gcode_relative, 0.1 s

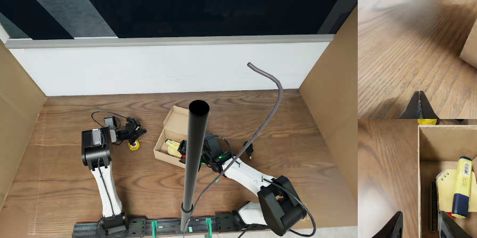R 263 -20 129, 31 69 -66, 92 -40 3, 34. L 465 175 35, 36 -86 -37, -91 -41 6, 0. Camera -119 28 1008, 56 -4 -83, -5 -100 1

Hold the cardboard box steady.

T1 G91 G1 X0.2 Y1.6 Z-0.8 A0.0 B0.0 C0.0 S33.5
T2 G91 G1 X0.3 Y-0.4 Z-1.4 A-0.1 B-0.3 C-0.3 S0.2
